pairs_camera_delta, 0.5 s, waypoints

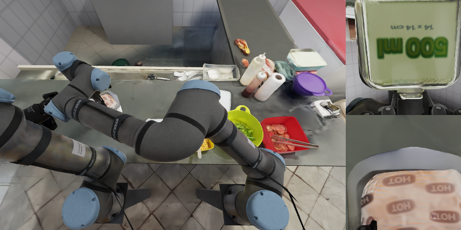R -386 -55 766, 0 46 89, 64 68 -35, 81. L -450 -83 600, 77 -57 27, -63 -69 36, 35. Camera 762, 0 -46 -89

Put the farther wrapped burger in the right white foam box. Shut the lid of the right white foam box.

R: position x=+2 y=-14 z=-25 rotation rx=-0.4 ry=+0.0 rz=+0.1 grip=+1 | L: position x=+0 y=+0 z=+0 rotation rx=-0.2 ry=+0.0 rz=+0.0 grip=-1
